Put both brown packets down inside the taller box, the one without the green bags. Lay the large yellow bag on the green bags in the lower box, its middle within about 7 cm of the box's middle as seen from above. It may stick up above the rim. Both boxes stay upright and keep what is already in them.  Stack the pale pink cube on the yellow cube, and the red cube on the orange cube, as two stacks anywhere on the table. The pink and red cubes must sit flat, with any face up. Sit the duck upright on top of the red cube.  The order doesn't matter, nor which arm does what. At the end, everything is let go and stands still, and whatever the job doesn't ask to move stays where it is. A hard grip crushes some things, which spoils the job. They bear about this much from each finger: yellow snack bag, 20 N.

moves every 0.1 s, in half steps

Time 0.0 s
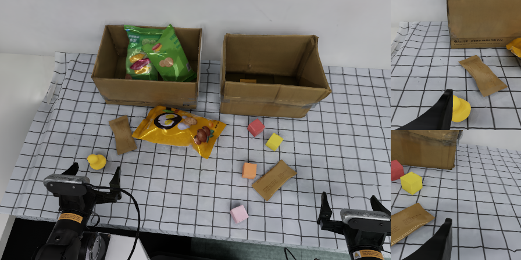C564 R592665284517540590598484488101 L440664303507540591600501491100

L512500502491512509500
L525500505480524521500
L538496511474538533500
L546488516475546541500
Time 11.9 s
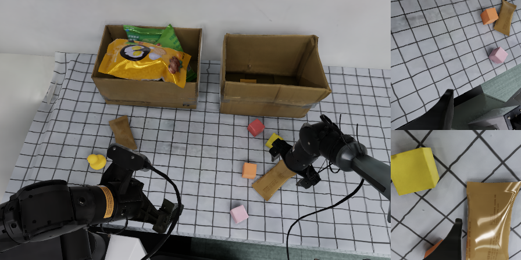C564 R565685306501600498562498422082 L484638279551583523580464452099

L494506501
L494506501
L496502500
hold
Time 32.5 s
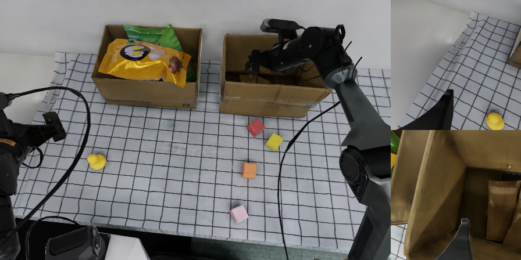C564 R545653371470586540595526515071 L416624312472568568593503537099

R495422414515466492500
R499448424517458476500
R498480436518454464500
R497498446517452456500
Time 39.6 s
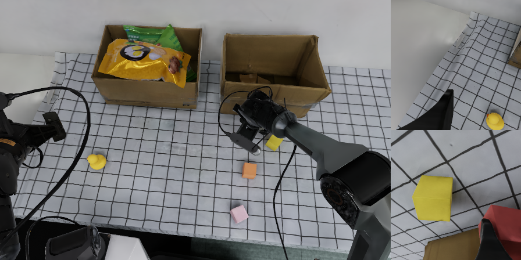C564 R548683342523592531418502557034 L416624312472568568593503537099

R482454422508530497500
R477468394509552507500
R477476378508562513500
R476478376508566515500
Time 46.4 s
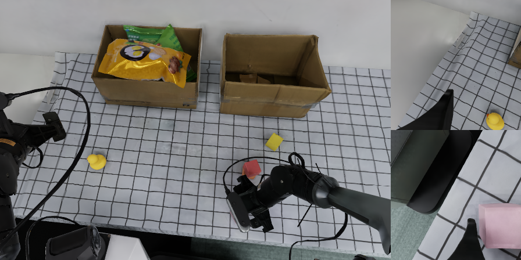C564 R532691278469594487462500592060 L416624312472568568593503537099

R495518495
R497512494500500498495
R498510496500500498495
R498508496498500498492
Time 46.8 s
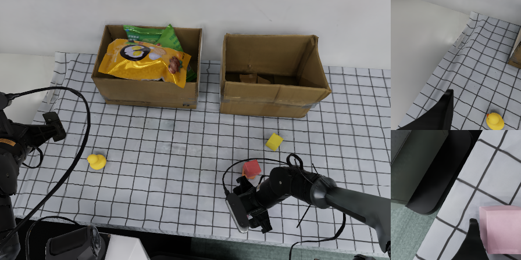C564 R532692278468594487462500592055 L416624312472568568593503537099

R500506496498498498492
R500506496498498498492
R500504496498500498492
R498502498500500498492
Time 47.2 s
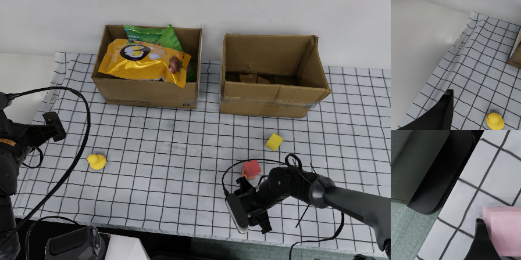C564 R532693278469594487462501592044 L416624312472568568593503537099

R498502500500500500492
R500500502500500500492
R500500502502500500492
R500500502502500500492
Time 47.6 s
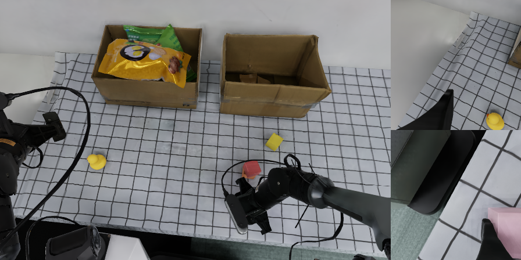C564 R531693277469594486462501592031 L416624312472568568593503537099

R500500502500500500492
R500500502500500500492
R500500502500500500492
R500500500500500500495
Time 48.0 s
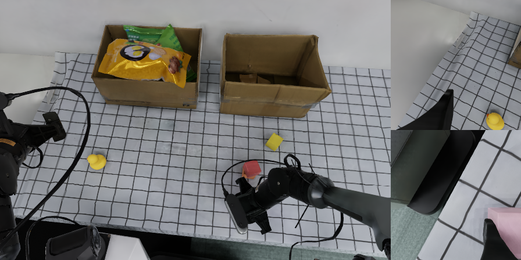C564 R531693278469594486462501592029 L416624312472568568593503537099

R500500500500500500495
R500500500500500500506
hold
hold
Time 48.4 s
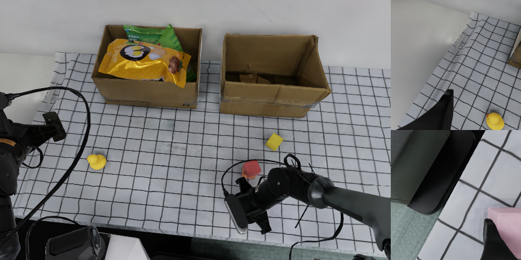C564 R531693278469594486462501592029 L416624312472568568593503537099

hold
R500472502
R500446502500504502500
R515422522502520504500
R529414541507534507500
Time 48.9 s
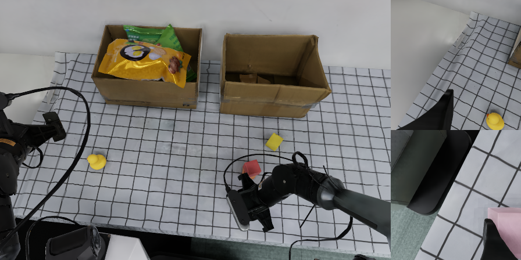C564 R532685280467594490467499594029 L416624312472568568593503537099

R552414574511552507500
R567414598513562506500
R579428615508570503500
R584444621504572501500
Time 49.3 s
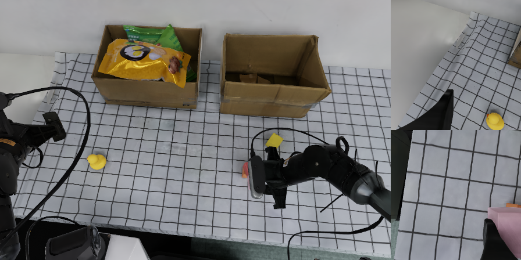C564 R542673297464593508502492600029 L416624312472568568593503537099

R586470626496574500500
R587490628488574500500
R586510624484570500500
R583518619484566502500
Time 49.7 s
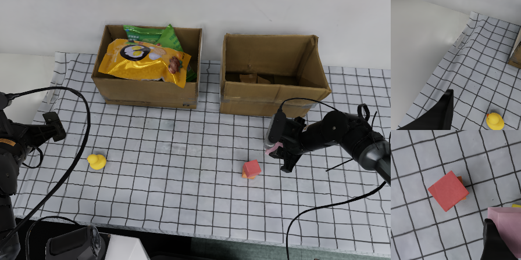C564 R556672318470594518542496591029 L416624312472568568593503537099

R566516593488552501500
R551512570492538501500
R529506537494522501500
R514500514496510500500
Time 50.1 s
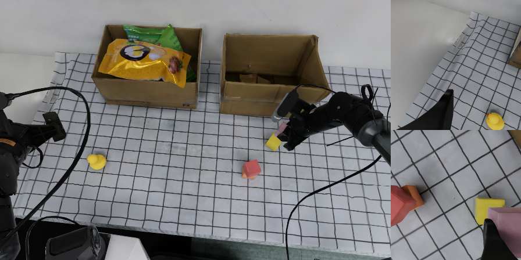C564 R563674329474595520559500581029 L416624312472568568593503537099

R504498501
R504498500
R504498500
R502496500
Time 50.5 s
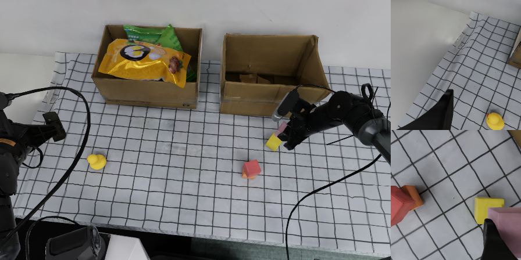C564 R564675330474595519560501580029 L416624312472568568593503537099

R502496500
hold
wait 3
R498506500502502500500
R496512502502504500500
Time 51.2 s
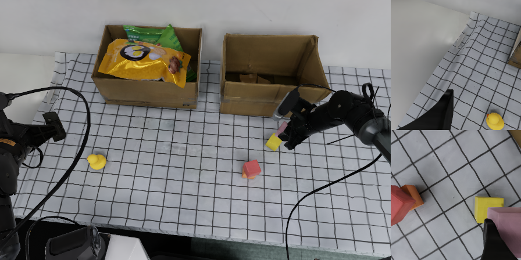C564 R564674330474595519561501580029 L416624312472568568593503537099

R494520503500506500500
R492528501
R492536501500504500500
R492538499
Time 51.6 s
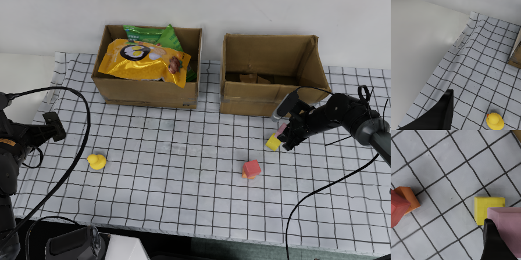C564 R564677330475595519563501578028 L416624312472568568593503537099

R490536499
R490532499
R490526501
R492522501
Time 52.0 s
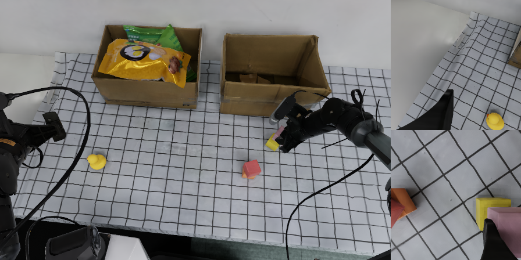C564 R564682330475595519564501577028 L416624312472568568593503537099

R492516499
R492512499
R492510497
R492508497
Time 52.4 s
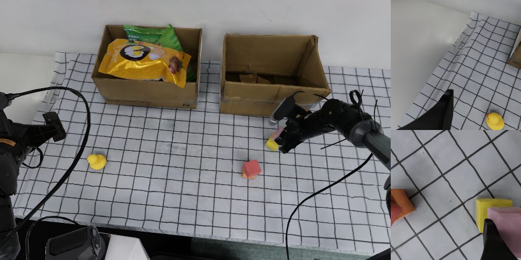C564 R564683330475595519564501577028 L416624312472568568593503537099

R492508497502500502528
R492506499502500502528
R494506499502500502516
R494504499
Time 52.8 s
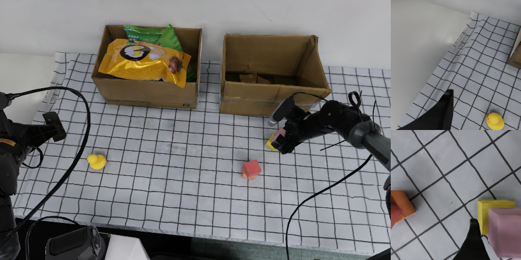C564 R563684330475595520564501577055 L416624312472568568593503537099

R496504499
hold
hold
hold
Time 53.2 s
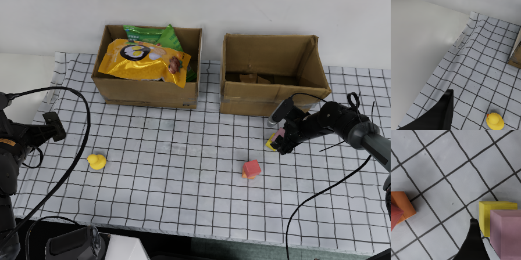C564 R563684330474595520564501577055 L416624312472568568593503537099

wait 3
R506470497 L504522501495496493495
R509442493 L509542505492492483495
R522410485502514502500 L519584508482482470495
R533388476506530501500 L525616509473476459495
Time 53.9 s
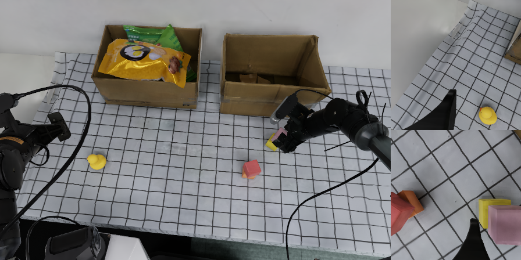C564 R563678329474594521564501576055 L418629313475572565592497539094

R565382456510552501500 L529638508464466456495
R589382436510566503500 L529646508459462459495
R603392421512574502500 L533648508455458465495
R606398414517578504500 L533650506454456471495
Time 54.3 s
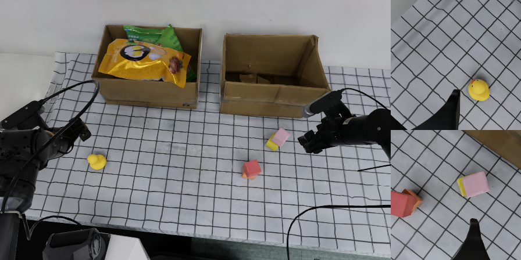C564 R576656319483591538588497548055 L424656315485591538579488561086

R602402417521578503500 L533644504457456481495
R601404419525578503500 L530636500460456489495
R595410422529576502500 L524606499469466496495
R593412422530574500500 L516580498478474499495
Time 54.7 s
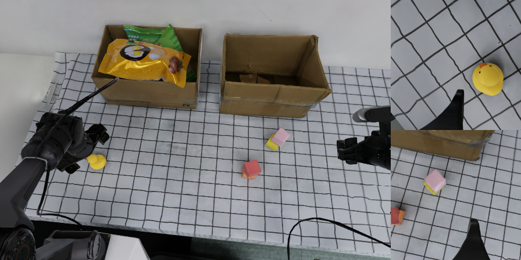C564 R591640307502583556600494506055 L429677315486598512563499578079

R589418424532572500500 L507546495488484500495
R586420427532572502500 L501522494494492501495
R571434439528560500500 L499510492
R556448451522548501500 L499506492
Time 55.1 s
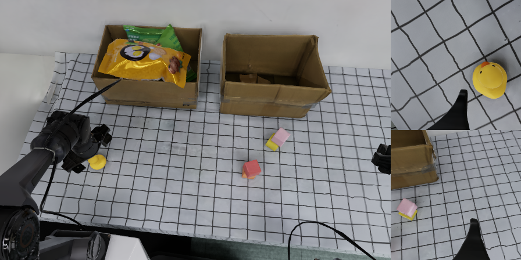C564 R602629298521573565596497472055 L430680315486599509559501580074

R534468468512530500500 L499506492
R520482481506516499500 L497506492
R511490491502508498500 L497506492
R509490493 L499504494
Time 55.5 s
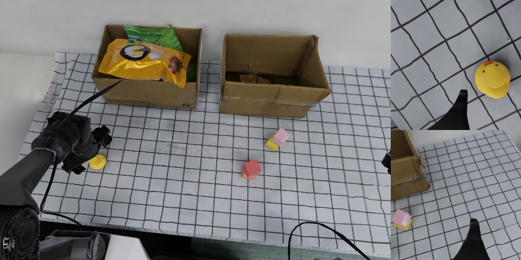C564 R606625295528569566592499462055 L429681315485599508559502580074

R507490493
R507490493
R505492495
R502494498
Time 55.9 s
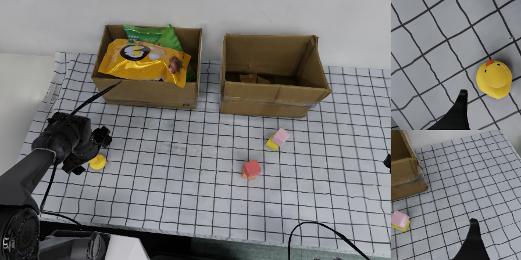C564 R606625295530569566592498461055 L429681314485599508559503581074

R502496498
hold
hold
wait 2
L496518502500496500500
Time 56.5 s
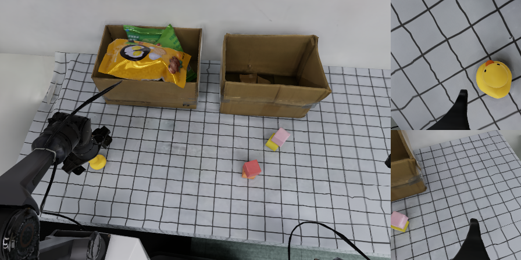C564 R607624294530569566592498460055 L429681314485599508559503581074

L494534503500494500500
L492552503500490500500
L491560505500488500500
L493554505500488500500
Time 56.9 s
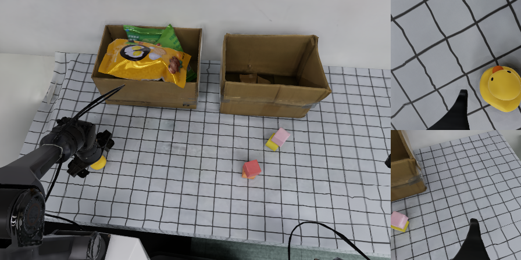C564 R607624294530569566592498460055 L429688314485599506556503582074

L493544505502490500500
L494528503502492500500
L494518503
L496510500500496500495
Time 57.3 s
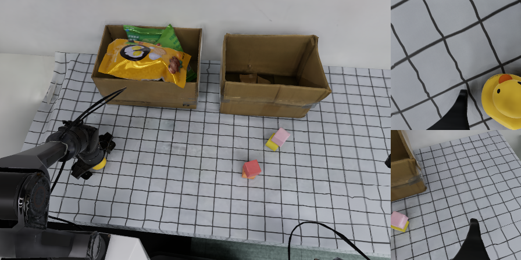C564 R607624294530569566592498460055 L429694315485599507553503585074

L496504500500498500495
L496502499500498500492
L496502499498498500492
L496502499498498500492
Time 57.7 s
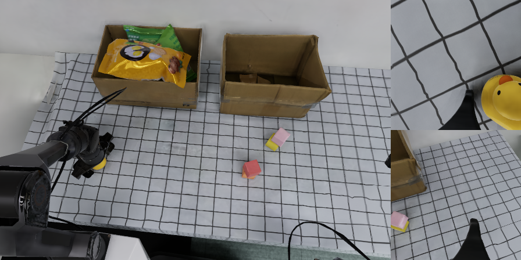C564 R607624294530569566592498460055 L429695315485599506553503585062

L496500499500498500492
L496500500500498500492
L498500500500500500492
L500500500500500500492
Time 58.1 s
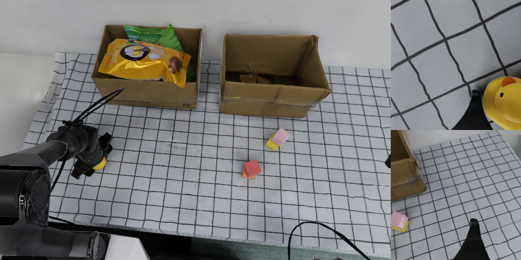C564 R607624294530569566592498460055 L428695315484599506552503585050

L500500500500500500492
L500500500500500500492
L500500500500500500492
L500500500500500500492
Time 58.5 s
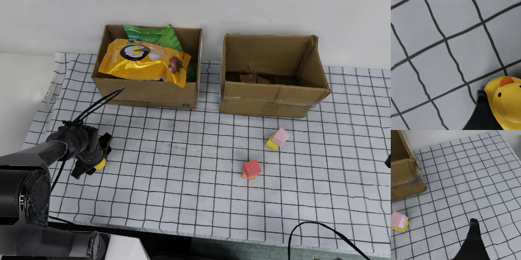C564 R607624294530569566592498460055 L428695315484599506552503585042

L500500500500500500492
L500500500500500500495
L500500500500500500495
L500500500500500500506
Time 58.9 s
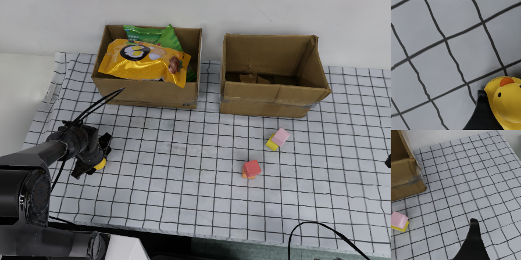C564 R607624294530569566592498460055 L428695315484599506552503585041

hold
hold
hold
L500474500500502500500
L500448500500504502500
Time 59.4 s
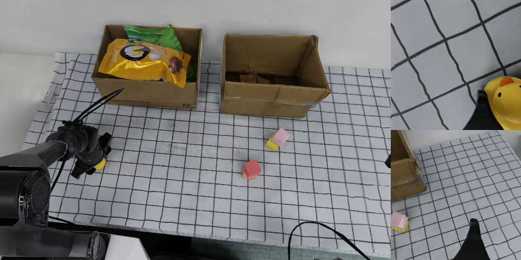C564 R607624294530569566592498460055 L428694315484599507553503585041

L524436501500520502500
L548438500498532500500
L591452499494550497500
L621460497489562495500
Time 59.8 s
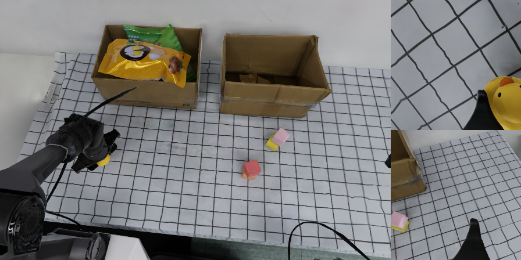C564 R607624294530569566592498460055 L436685315485599507568505573041

L642466492489570493500
L650468489489574493500
L654470487489574493500
L658472486489574493500
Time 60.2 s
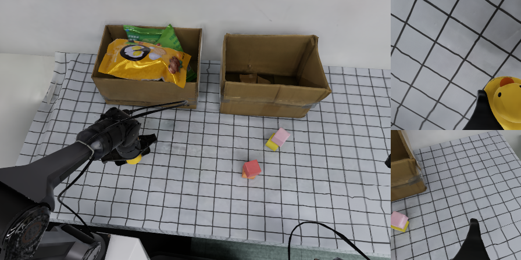C564 R607624294530569566592498460055 L460681315491599507592506539041

L659472484491572495500
L659470482495572495500
L659470480497570494500
L659470480499568494500
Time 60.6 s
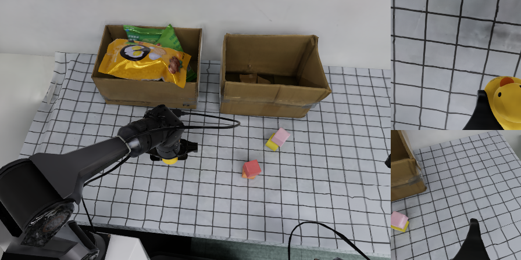C564 R607624294530569566592498460055 L487677314497600508600504499041

L659468480503564494500
L659468478505562493500
L659466478509558491500
L657466478511558491500
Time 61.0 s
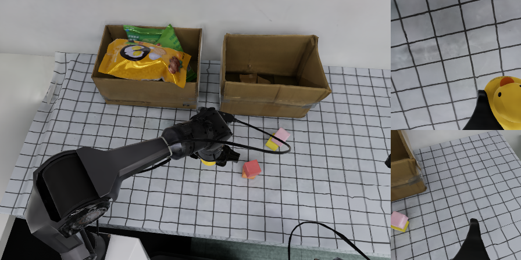C564 R607624294530569566592498460055 L514672312504599512594500466041

L653466479513554490500
L647468480515552490500
L615472484513540490500
L589476485511530493500
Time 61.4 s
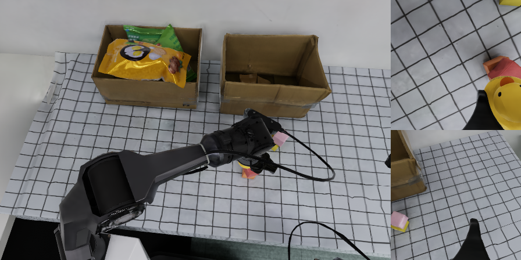C564 R607624294530569566592498460055 L536669309513598516582498443041

L549484490505518495500
L524488495504510498500
L508492497
L503492496
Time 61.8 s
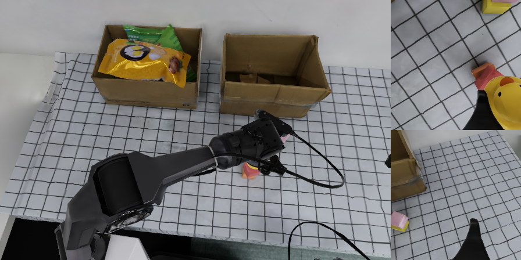C564 R607624294530569566592498460055 L540668309515597517579498439041

L503492496
L506492497
L504492498
L504494498
L502496498
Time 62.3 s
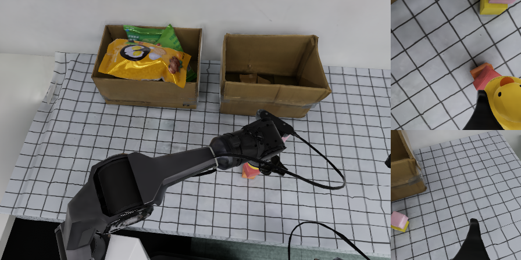C564 R607624294530569566592498460055 L541668309515597517578498438041

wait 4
L500506500497500504500
L500514500495500511500
L498528500494500513500
L496538499494500513500
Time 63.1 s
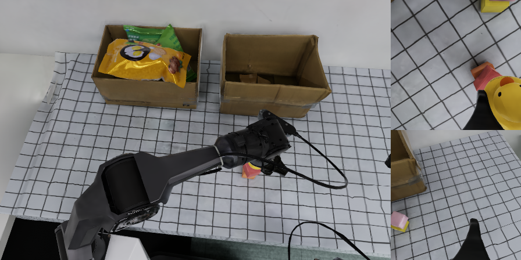C564 R607624294530569566592498460055 L541669309511598515578501437041

L496542499495500509500
L498540498495498507500
L500534498
L500532500
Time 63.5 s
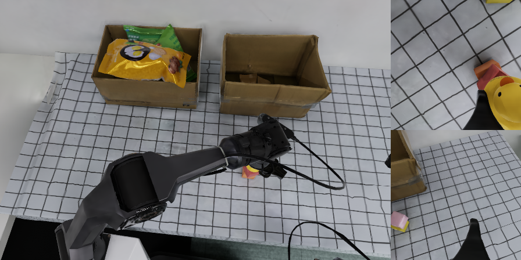C564 R607624294530569566592498460055 L541674308507599514578503437041

L500524500
L500520500
L498516500
L498514500
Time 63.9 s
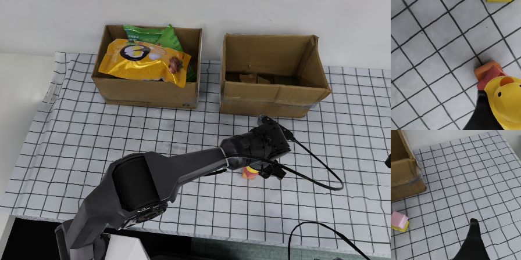C564 R607624294530569566592498460055 L541675308507599514578503437041

L498514500498498500525
L498512500498498500525
L498512500498498500514
L498510500
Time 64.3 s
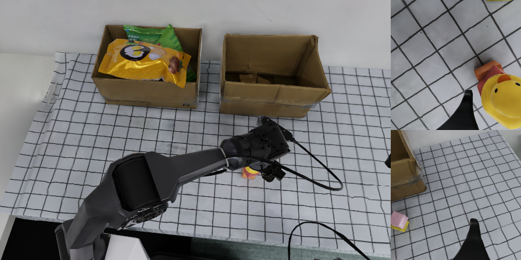C564 R607624294530569566592498460055 L541676308507599513577503437065

L500506500
hold
hold
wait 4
L498478500502500498500
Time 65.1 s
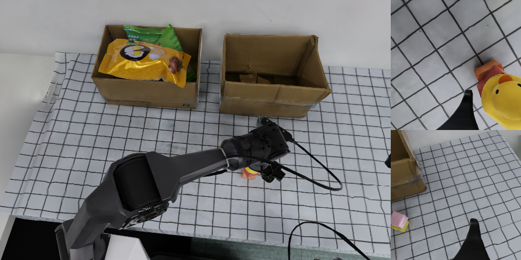C564 R607624294530569566592498460055 L541677308507599513578503437065

L498456498
L496424497505502489500
L493396495508502481500
L481380490511502476500
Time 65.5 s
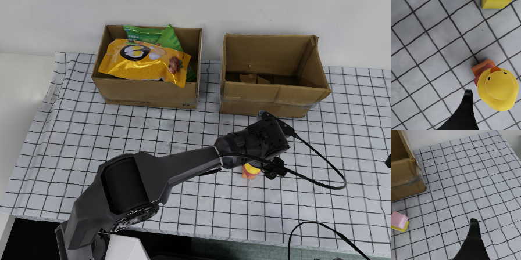C564 R607624294530569566592498460055 L540667308513598516578499438065

L468380484511502474500
L466404484509502479500
L472426487508502483500
L485458492505502489500
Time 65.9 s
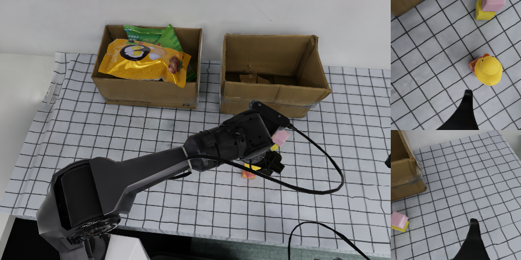C564 R607624294530569566592498460055 L535652306524595520578494437065

L491478495503502496500
L498490496
L498492498
L500490498
L500490498
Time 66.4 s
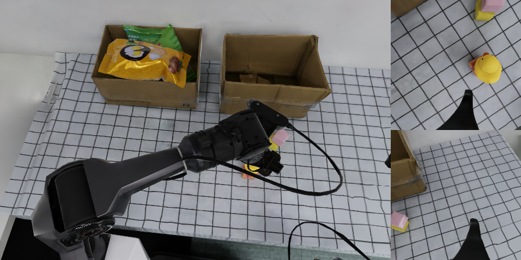C564 R607624294530569566592498460055 L535651306524595520578493437065

L500492498
L500494498
L500496498
hold
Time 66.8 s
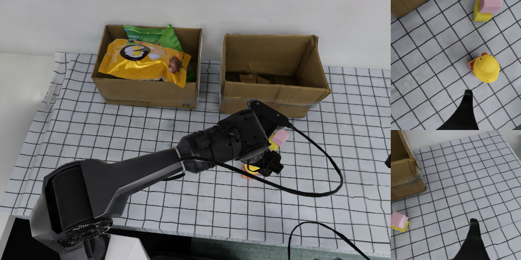C564 R607624294530569566592498460055 L535650306525595521577493437065

hold
hold
hold
hold
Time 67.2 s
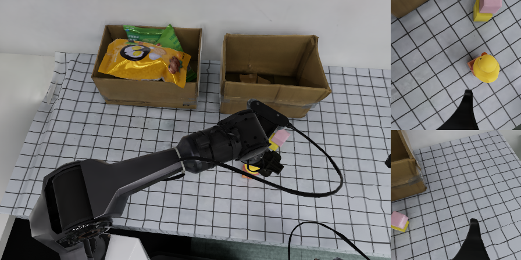C564 R607624294530569566592498460055 L535650306525595520577493437065

hold
hold
hold
hold
